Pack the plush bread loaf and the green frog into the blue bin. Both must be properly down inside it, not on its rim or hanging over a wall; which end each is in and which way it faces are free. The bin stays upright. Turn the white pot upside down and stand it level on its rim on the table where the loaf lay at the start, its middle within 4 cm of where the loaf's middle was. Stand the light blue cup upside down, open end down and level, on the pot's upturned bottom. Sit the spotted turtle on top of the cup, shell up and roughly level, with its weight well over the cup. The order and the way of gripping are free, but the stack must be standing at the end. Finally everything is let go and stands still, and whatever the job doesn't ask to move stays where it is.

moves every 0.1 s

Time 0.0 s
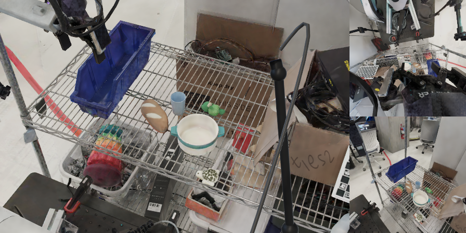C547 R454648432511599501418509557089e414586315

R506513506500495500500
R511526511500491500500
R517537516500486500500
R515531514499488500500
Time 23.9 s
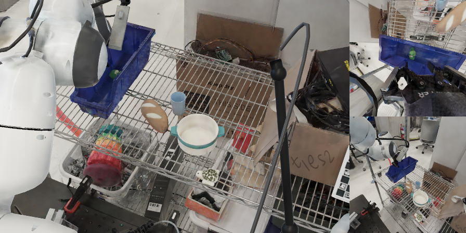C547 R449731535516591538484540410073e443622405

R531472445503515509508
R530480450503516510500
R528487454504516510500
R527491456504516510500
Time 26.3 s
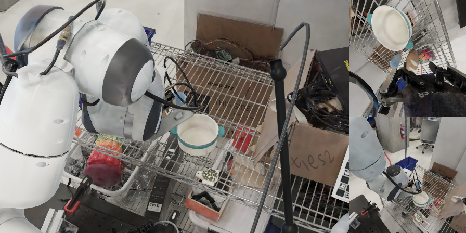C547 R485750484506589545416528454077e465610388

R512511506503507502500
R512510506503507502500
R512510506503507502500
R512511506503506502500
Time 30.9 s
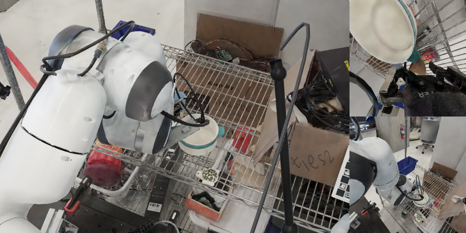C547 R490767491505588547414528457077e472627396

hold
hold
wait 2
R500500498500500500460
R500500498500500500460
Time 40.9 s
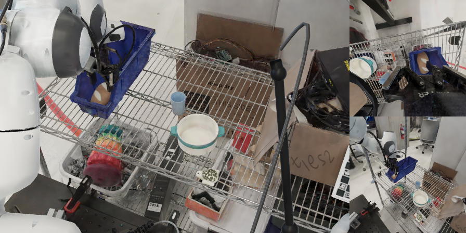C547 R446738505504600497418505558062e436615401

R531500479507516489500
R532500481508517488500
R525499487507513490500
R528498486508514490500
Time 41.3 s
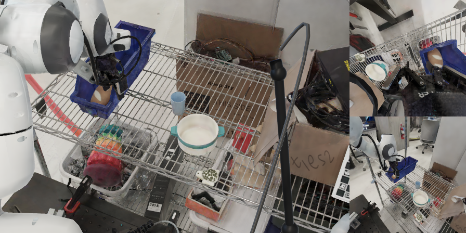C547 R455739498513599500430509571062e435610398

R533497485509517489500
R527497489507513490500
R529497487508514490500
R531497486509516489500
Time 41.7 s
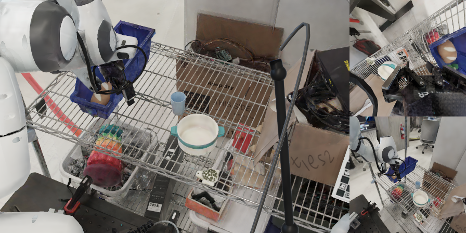C547 R463739493520598502442511581062e433608395

R524497490508512491500
R527497488508513490500
R531497487508516489500
R524497492507512491500
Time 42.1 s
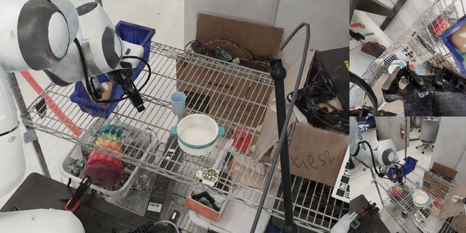C547 R473739488530595502458511590062e431606394

R525501491508513490500
R528504491509515489500
R530510490509517488500
R528515492509516489500
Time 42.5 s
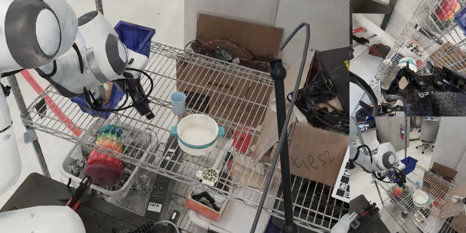C547 R482740480540592500479509597062e428606394

R524518497508513490500
R516515504506507492500
R513514507506505492500
R512512509505504493500
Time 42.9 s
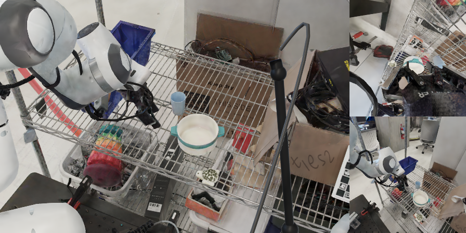C547 R487744476545589498492506600062e425608396

R512511509505503493500
R511510510505502494500
R511509511504502494500
R510508511504501494500
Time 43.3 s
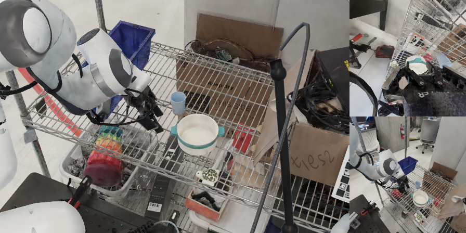C547 R490747475548588497499504600062e423611398

R509507511504501494500
R509507512504501494500
R507506513504499495500
R505504515503498496500
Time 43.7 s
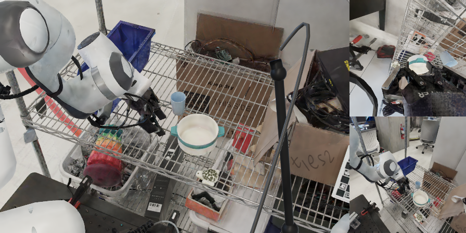C547 R492748473550586496504503600062e422612399

R504503516503497496500
R504501516503496497500
R503501517503496497500
R503501516502496497500
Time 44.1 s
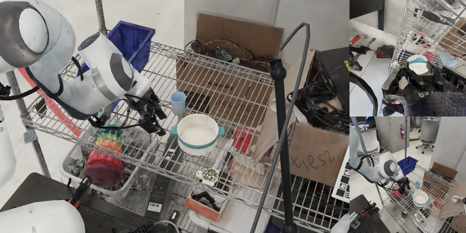C547 R492748474551586497504501600062e422613400

R503501514502497497500
R502501510501497497500
R502501506
R501501502
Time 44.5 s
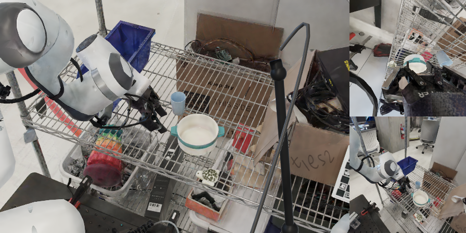C547 R492749477553585499501500600062e420615401

hold
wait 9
R503507499
R507513499500501501500
R509518500
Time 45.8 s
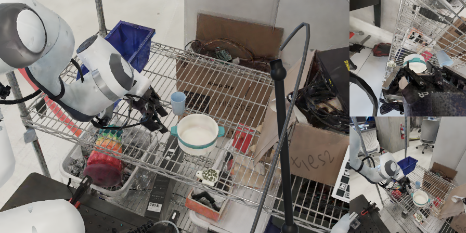C547 R494749477554584499501500600062e420616401

R511522500
R509522502
R508520504
R506518505
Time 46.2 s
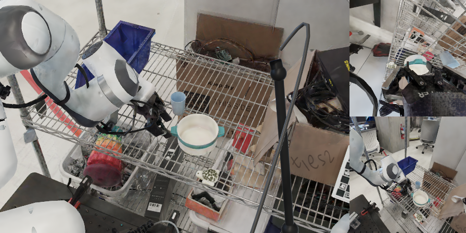C547 R496753476554584499501501600062e421618403

R505517506
R505516505500502501500
R505516505
R504514505
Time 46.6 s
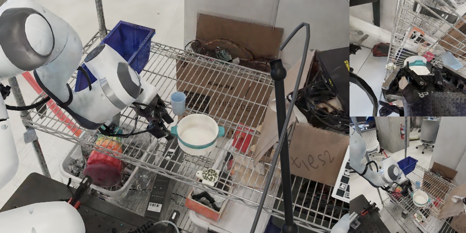C547 R498756476554584499501501600062e422620405

R502512505
R501510504
R500508504
R500508504
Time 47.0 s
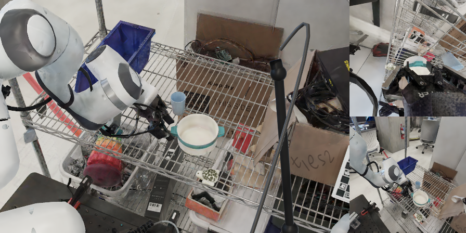C547 R498757477554584499501501600062e422621406

R500507503
R501505502
R501503501
hold
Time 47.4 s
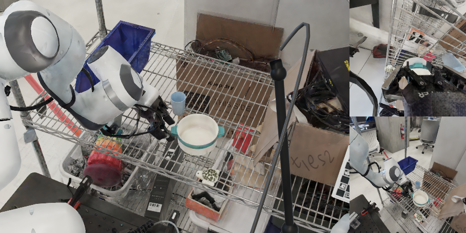C547 R498759478553585498503500600062e423623406

hold
hold
R499498499
R499499499
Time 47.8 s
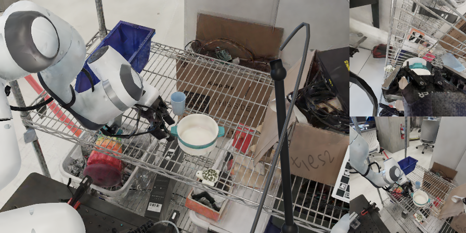C547 R498759478553585498503500600062e423623407

R499499499
R499499499
R499499499
R499499499
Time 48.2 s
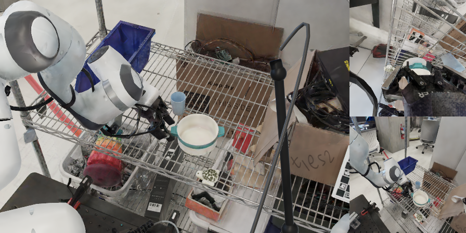C547 R498759478553585498502501600062e423623407

R499499499500500500460
R499499499500500500460
R499499499500500500460
R499499499500500500460
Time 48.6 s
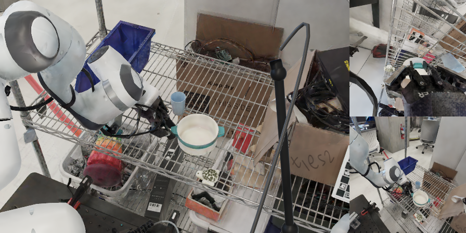C547 R498759478553585498502501600035e423623407

R499499499500500500461
R499499499500500500470
R499499499500500500476
R499499499500500500477
R499499499500500500477
R499499499
R500499498
R500499498
R500499498
R500499498
R500499498
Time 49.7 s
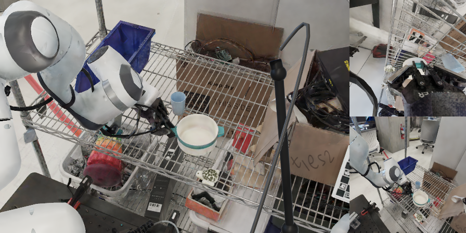C547 R498759478553585498502501600024e423623406

hold
hold
hold
hold
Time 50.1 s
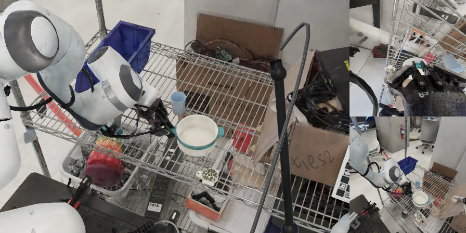C547 R498759477553585498502501600024e423622406

R501499501
R501499501
R501499501
R501499501
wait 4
R500485501502502503490
R499469502503503506490
R498465502506507512490
R497466500508509518490
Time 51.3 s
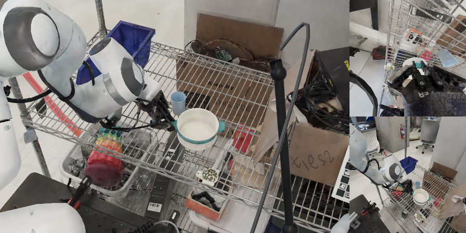C547 R498752479549587501506495600024e426617403

R495471497509511522490
R494475496509512524490
R493476497509512524490
R491477499509511524490
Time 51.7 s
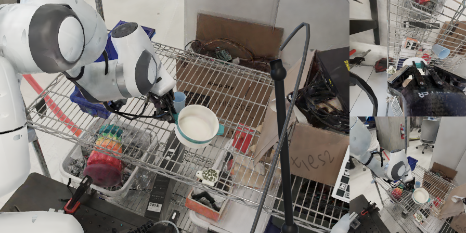C547 R498744480529595507520487597024e438608396

R489477499509511524490
R489477500509511524490
R489477500509511524490
R490477500509511524490
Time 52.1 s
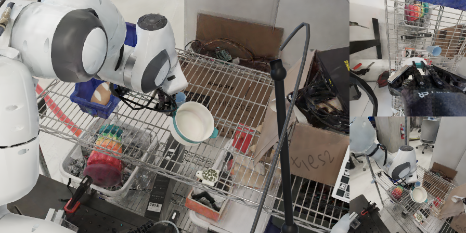C547 R497738481508598516535482592024e448603388

R490477500509511524490
R490477501510511524490
R490477502510511524490
R490477502510511524490
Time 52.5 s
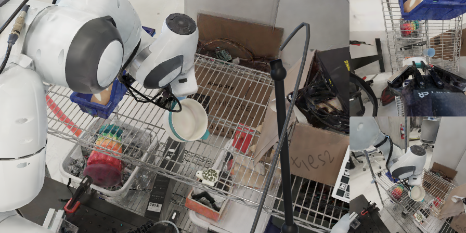C547 R496732481491596526548481586024e454601382

R490477503510511524490
R490477505511511523490
R489479509512511523490
R488482511513511522490
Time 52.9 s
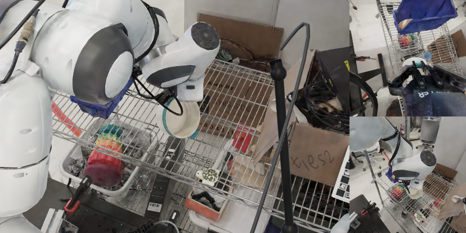C547 R494725482474588540563484576024e459599377

R486486514514512522490
R484490516515512521490
R483493518516512520490
R484496520517512520490
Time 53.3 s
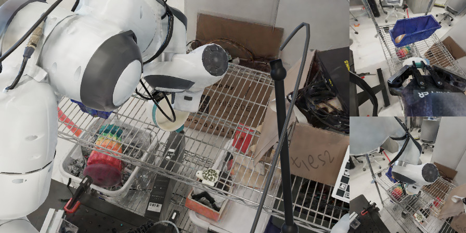C547 R490722486465574557575486565024e462599375

R485498522518511520490
R487500523519511520490
R488500523519511519490
R490499523520511519490
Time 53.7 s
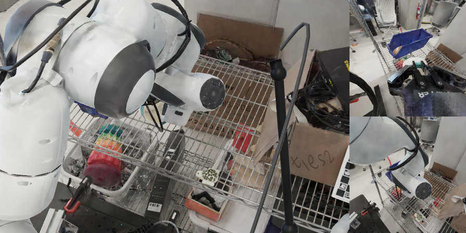C547 R485722491461556573584488554024e467601375

R490500523520511519490
R491500523521511519490
R493503523521511519490
R494505522522511520490
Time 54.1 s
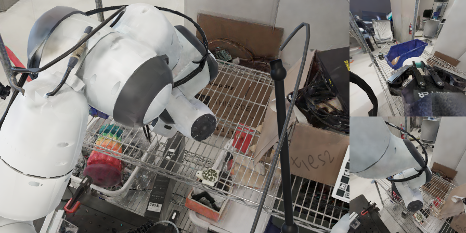C547 R481723495462535586590493543024e473606376

R497510520519509518490
R499514518517508515490
R503520515512506511490
R506524515508505508490
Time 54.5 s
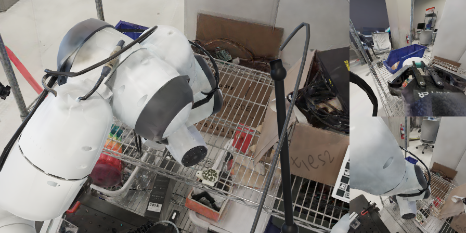C547 R478729497463520591593498538024e481614378

R511522508506504505490
R515518500505503504490
R519516489502503503490
R522517480498502502490
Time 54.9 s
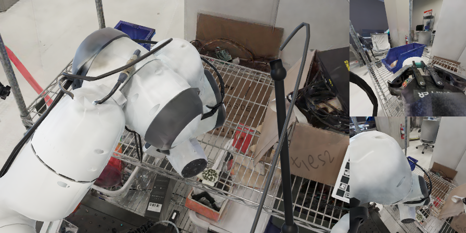C547 R480734495465517592593499536024e485619379

R521523472494501500490
R518526467491501499490
R516529465489500498490
R514531465487500497490
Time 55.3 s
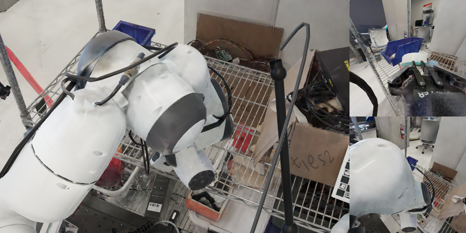C547 R485742486467524591594499535024e486619377

R512532467486500497490
R511533469486500497490
R511535472486500497490
R511537474486500496490
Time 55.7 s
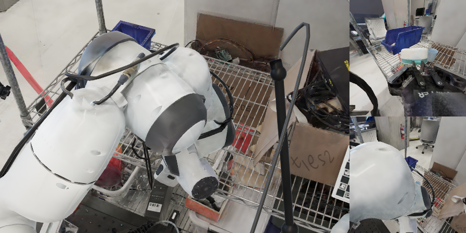C547 R488750478468535588594499534025e486619376

R510540479488500497490
R507543483490499498490
R504535489493499500490
R503527494495499500490
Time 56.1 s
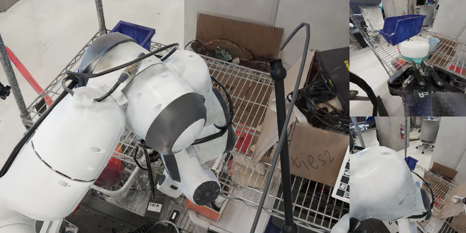C547 R490760470470545584594499534024e486620378

R503508499497499501490
R503492503
R499486512
R496481520
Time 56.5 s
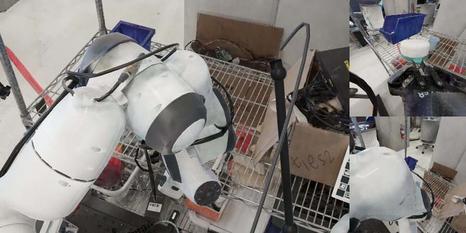C547 R491759471470546583594498535024e486620378

R490488529
R488496534498501503490
R490502533498502503490
R495511525498503504490
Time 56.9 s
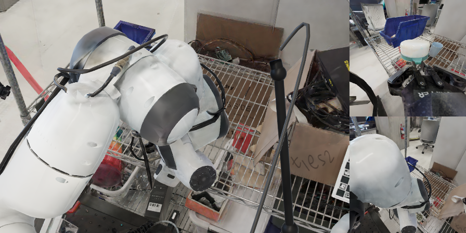C547 R486756477468547582593497538024e483619380

R500518518498503504490
R504522513499504504490
R506523510499504504490
R506521510499504504490
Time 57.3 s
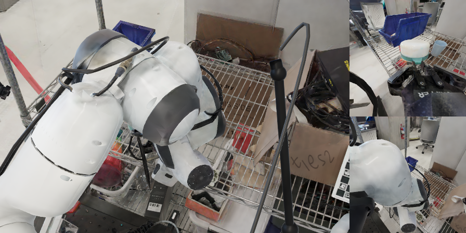C547 R485760479468548582593498538024e484622382

R507519510500503503490
R507518509500503502490
R507518509500503502490
R506518508500503502490
